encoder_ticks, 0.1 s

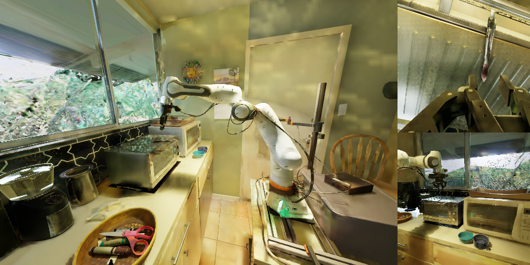R joints 1 28 2 -54 5 99 -24, 756 57 583, 27 11 -96, -43 90 -1, 34. Camera 197 759 733, 36 -91 -22, -93 -36 -3
2062,2371,2067,1436,2107,3179,1780,34

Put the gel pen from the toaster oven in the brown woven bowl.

2068,2354,2067,1383,2105,3212,1782,34
